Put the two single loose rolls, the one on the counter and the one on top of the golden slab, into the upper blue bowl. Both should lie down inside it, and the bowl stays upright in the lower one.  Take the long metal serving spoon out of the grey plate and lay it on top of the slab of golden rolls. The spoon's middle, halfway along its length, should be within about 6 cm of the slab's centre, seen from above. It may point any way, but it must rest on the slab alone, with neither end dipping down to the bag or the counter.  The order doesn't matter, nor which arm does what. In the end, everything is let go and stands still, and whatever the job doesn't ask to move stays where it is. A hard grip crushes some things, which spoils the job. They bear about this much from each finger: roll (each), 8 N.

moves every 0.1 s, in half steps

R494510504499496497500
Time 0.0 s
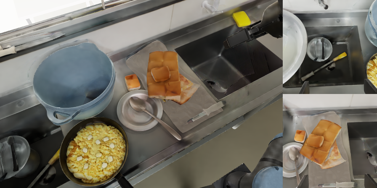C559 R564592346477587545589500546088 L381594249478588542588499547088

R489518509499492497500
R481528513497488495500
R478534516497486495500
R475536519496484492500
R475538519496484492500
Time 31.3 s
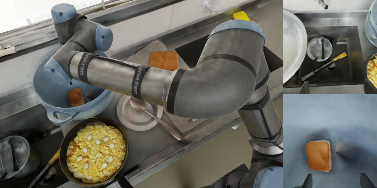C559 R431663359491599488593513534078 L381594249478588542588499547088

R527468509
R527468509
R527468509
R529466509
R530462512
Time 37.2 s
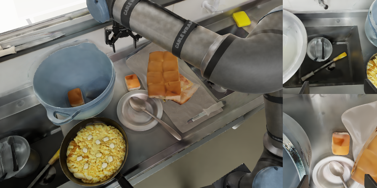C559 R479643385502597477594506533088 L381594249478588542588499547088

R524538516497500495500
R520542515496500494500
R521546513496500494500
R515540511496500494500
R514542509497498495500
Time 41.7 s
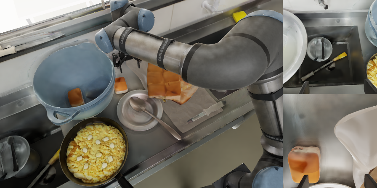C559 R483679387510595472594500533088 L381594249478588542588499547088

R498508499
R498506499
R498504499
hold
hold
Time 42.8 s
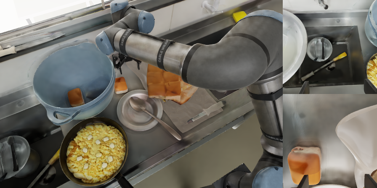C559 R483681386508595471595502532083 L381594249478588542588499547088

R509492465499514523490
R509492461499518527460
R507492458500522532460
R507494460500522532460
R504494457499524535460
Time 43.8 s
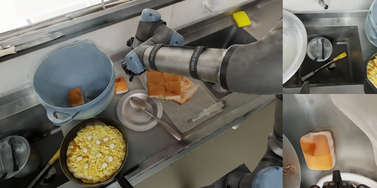C559 R483680374470592473593534511001 L381594249478588542588499547088

R491498463501524536500
R488498460500526538500
R488498467500522532500
R484500465500522534500
R480500464499524535500
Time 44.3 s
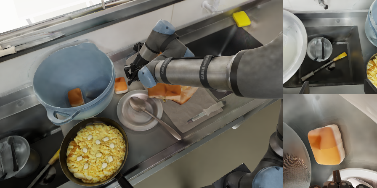C559 R481681369451584478587550500001 L381594249478588542588499547088

R479500468500522534500
R477504467500522534500
R475508468500520532500
R471512465500520532500
R470516469500516525500
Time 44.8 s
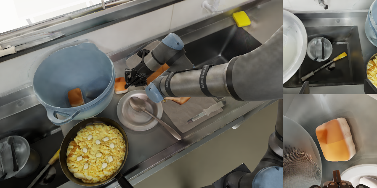C559 R477681365435575485576564490001 L381594249478588542588499547088

R471516472500512519500
R473518474498508512500
R479514480500504506500
R482516484
R483518486
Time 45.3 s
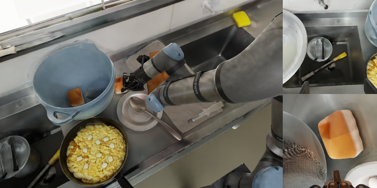C559 R473683361430570488571569487001 L381594249478588542588499547088

R485518489
R484520491
R488516492
R489516494
R490514497
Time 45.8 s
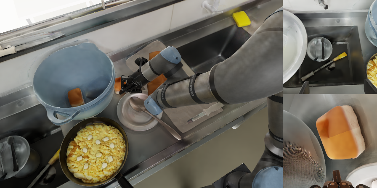C559 R471686360430570488571569487001 L381594249478588542588499547088

R490514499
R489512501
R491512501
R492512499
R494510500
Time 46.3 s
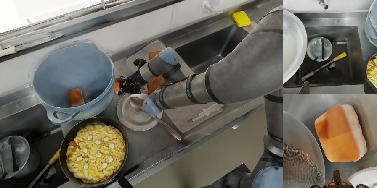C559 R469688360430570488571569487001 L381594249478588542588499547088

R494510500
R494508500
R494508500
R494508500
R496508501
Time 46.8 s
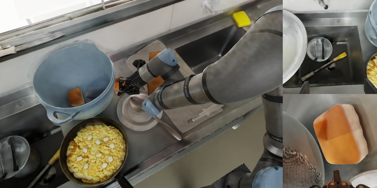C559 R468689360430570488571569487001 L381594249478588542588499547088

R496508499
R496506499
R496506499
R496506501
R496506501
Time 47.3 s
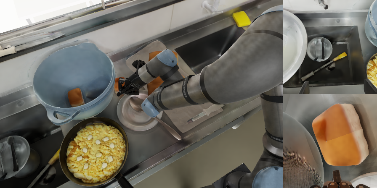C559 R468690360430570488571569487001 L381594249478588542588499547088

R496508501
R496506499
R496504499
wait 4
R500500513500506500500
R500500525500512500500
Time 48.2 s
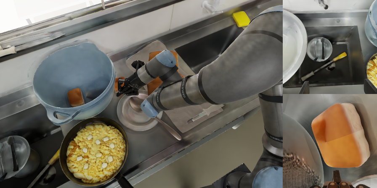C559 R467691360430570489571569487001 L381594249478588542588499547088

R500500525500512500500
R498500533500516500500
R499500535500518500500
R498500531500514500500
R498500533500516500500
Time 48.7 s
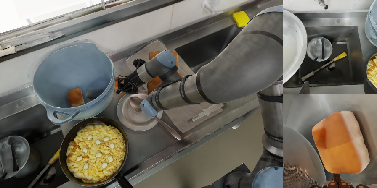C559 R466691365429570494570569482001 L381594249478588542588499547088

R498500533500516500500
R496500530500516500500
R496498530500516500500
R494498530500514500500
R495498528500514500500
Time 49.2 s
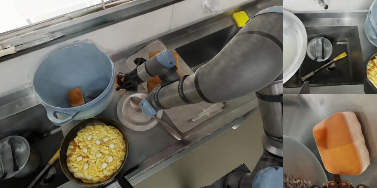C559 R466691369429570500568569476001 L381594249478588542588499547088

R496500526500512500500
R494500523500510500500
R495500522500510500500
R496500520500510500500
R496500518500508500500
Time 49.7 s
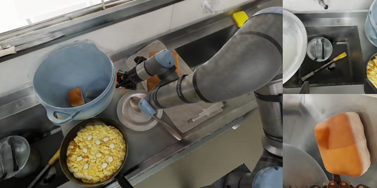C559 R465691373429570504567569472001 L381594249478588542588499547088

R495500515500508500500
R496500513500506500500
R496500511
R497500510500506500500
R497500510
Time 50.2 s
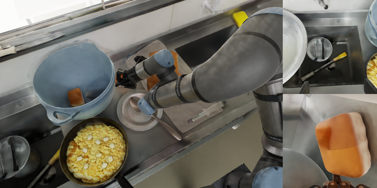C559 R464691375429570506566569470001 L381594249478588542588499547088

R497500510
R497500510500504500500
R498500508500504500500
R498500508
R498500508500506500500
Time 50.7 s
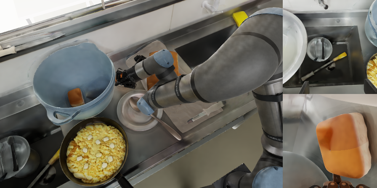C559 R464691376429570508565569469001 L381594249478588542588499547088

R498500508
R498500508
R498500508500504500500
R498500508
R498500508500504500500
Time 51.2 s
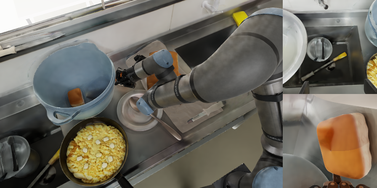C559 R463691377429570509564569467001 L381594249478588542588499547088

R498500506
R499500504
hold
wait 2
R498500508
R494498513500498500500
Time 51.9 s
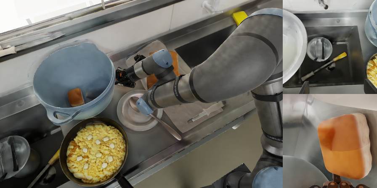C559 R463691378429570510564569466001 L381594249478588542588499547088

R492498518500496500500
R491500522500494500500
R491500522500494500500
R491500520
R493500515
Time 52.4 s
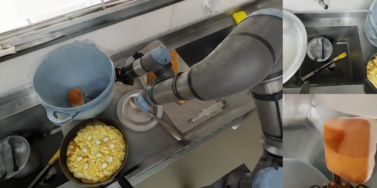C559 R461691381429570509565569468001 L381594249478588542588499547088

R494500511
R504492501
R513486492
R514484488
R521474486
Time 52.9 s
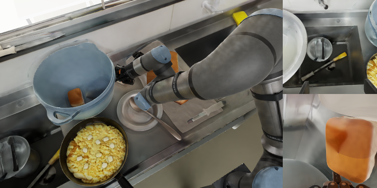C559 R462690381429570509565569468001 L381594249478588542588499547088

R525468487
R527464488
R524470491
R524470497496500492500
R526470504493500483500
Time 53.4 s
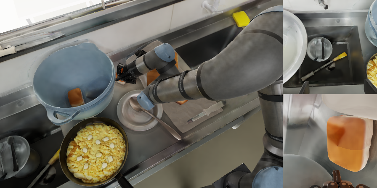C559 R465686380430571508565568468001 L381594249478588542588499547088

R525472514490502467500
R522474522487504458500
R517478520489504463500
R515482520487504458500
R513486519487504458500
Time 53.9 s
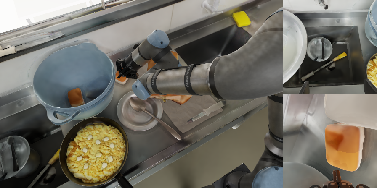C559 R468683383445583505576553463001 L381594249478588542588499547088

R509488518487502462500
R509488518488502460500
R507490517489502463500
R507490517489504463500
R506492515491502470500
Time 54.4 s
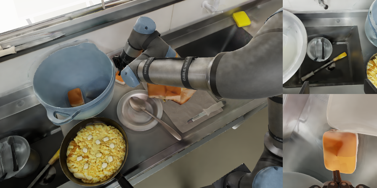C559 R469682385462593500584534459001 L381594249478588542588499547088

R506496513492504472500
R504498512492502474500
R504498512492502474500
R504498512492502474500
R504498512493502477500
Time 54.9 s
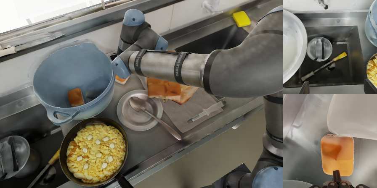C559 R470681388476597496588520456001 L381594249478588542588499547088

R504498508494502481500
R504498508495502484500
R504498508496502486500
R502498507496502488500
R502498507497500489500
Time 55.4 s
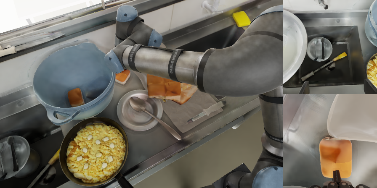C559 R470681389484599494588512455001 L381594249478588542588499547088

R502500507497500489500
R502500507497500489500
R504500508497500491500
R504500508495502490500
R504498508495502490500
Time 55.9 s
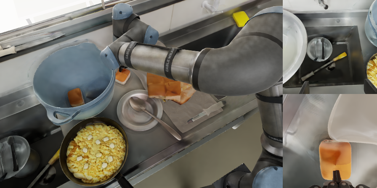C559 R471681390489599493589506454001 L381594249478588542588499547088

R504498508496502488500
R504498508496502488500
R503498505497500491500
R501500503498500493500
hold
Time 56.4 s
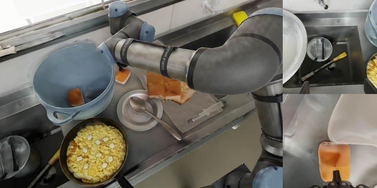C559 R471680391494599491589501454001 L381594249478588542588499547088

hold
hold
hold
hold
hold
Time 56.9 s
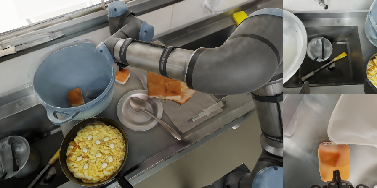C559 R471680391495599491589500454001 L381594249478588542588499547088

R500502500500498500540
R502502501500498500540
R502504501500496500540
R503506499500494500540
R503506499500494500540
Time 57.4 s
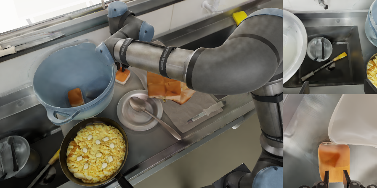C559 R471681391496599491589500455033 L381594249478588542588499547088

R503508499500494500540
R503510499500494500540
R501510498500494500540
R501520498500494500540
R499530497500496500530
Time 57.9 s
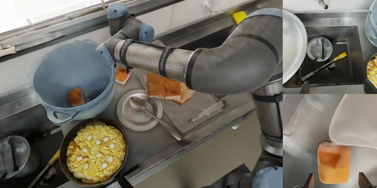C559 R471682391496599490591500458077 L381594249478588542588499547088

R499536496500498500515
R499540496500500500507
R499538496500500500505
R499538496
R499532496
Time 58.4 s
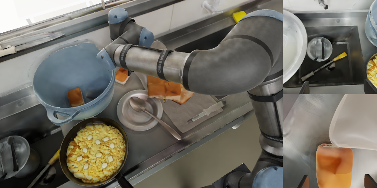C559 R471688390496599490591500459088 L381594249478588542588499547088

R499530497
R499526497
R499524497
R501524498
R501522498
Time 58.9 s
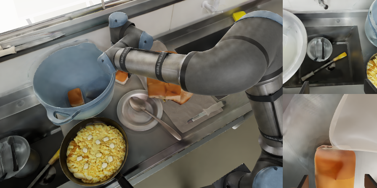C559 R471691390496599490591500459088 L381594249478588542588499547088

R501520498
R501518498
R499516497
R499514497
R499514497
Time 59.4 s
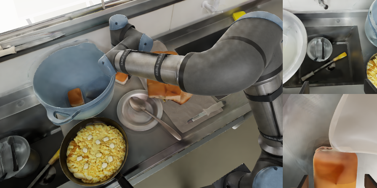C559 R471694390496599490591500459088 L381594249478588542588499547088

R501512498
R501512498
R501510498
R501510498
R501510498
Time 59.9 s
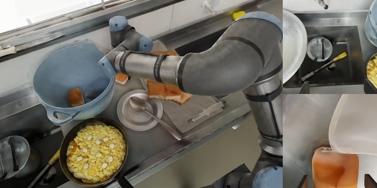C559 R471695390496599491591500459088 L381594249478588542588499547088

R501510498
R501510498
R501510498
R501510498
R501510498
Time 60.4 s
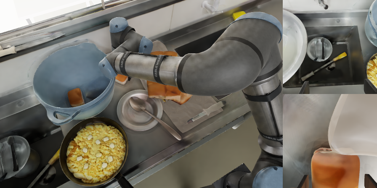C559 R471697390496599491591500459088 L381594249478588542588499547088

R501510498
R500508500
R500504500
hold
hold
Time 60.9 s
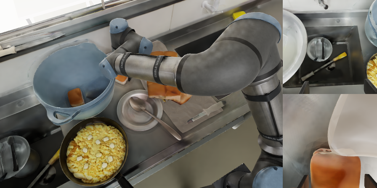C559 R471698389496599490591500459088 L381594249478588542588499547088

hold
hold
R500500500500500500472
R500500500500500500472
R500500500500500500472
hold
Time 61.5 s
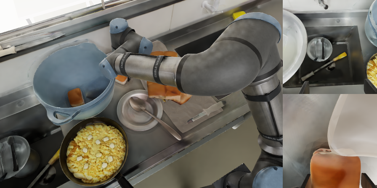C559 R471698389496599490591500459071 L381594249478588542588499547088

R500500500500500500480
hold
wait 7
R501490496
R502478494497500501500
R503466490
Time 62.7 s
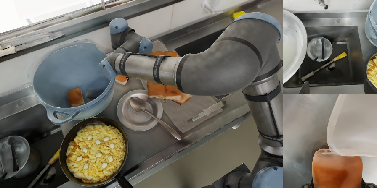C559 R471697389496599490591499459060 L381594249478588542588499547088

R502454488495500503500
R501458492
R501456492
R500454494495500503500
R501450492
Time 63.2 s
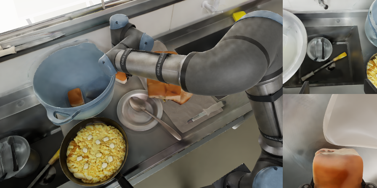C559 R471692387496599488591499459060 L381594249478588542588499547088

R501448492494500504500
R502456492
R501466496
R501476498
R500484500
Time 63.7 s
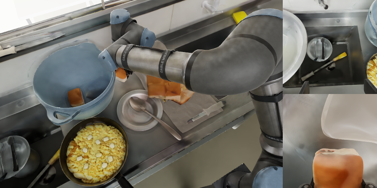C559 R472687386494599485591499459060 L381594249478588542588499547088

R497488501
R497490501
R497492501
R499494502
hold
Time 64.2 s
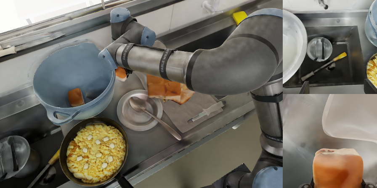C559 R471686386494599485591500459060 L381594249478588542588499547088

hold
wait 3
R502492501
R505480504
R508468507
R510460508
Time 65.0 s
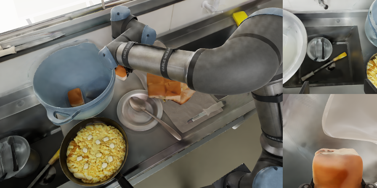C559 R472684387494599485591500459060 L381594249478588542588499547088

R512454508
R512454508
R512452508
R511452510
R508462507
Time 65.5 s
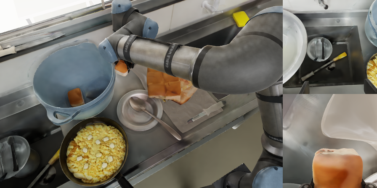C559 R474677388494599485591500459060 L381594249478588542588499547088

R510462508
R510462508
R510458508
R511456510
R511454510
